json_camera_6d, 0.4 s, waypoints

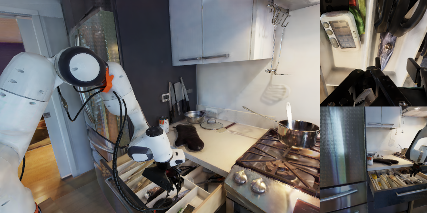R 72 391 764, 28 86 43, -71 -12 70, 46. Camera 506, -8 -97 -25
{"arm": {"position": [0.072, 0.391, 0.764], "rotation": [-0.650, 0.495, -0.577, -0.707, -0.116, 0.697], "gripper": 0.046}}

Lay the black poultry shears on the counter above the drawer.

{"arm": {"position": [0.082, 0.453, 0.783], "rotation": [-0.642, 0.502, -0.579, -0.713, -0.113, 0.692], "gripper": 0.046}}
